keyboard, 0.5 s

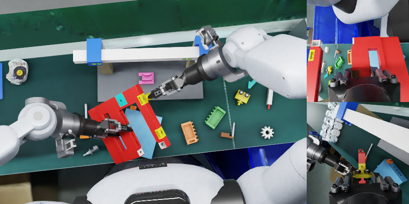R 6 974 189, -70 68 -22, 55 71 45, 46. L -86 1105 92, 70 71 -4, -70 68 -22, 44. Camera 1273, 0 99 17, 100 0 0

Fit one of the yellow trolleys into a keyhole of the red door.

R> a2 f2 k1 x46 L> x44
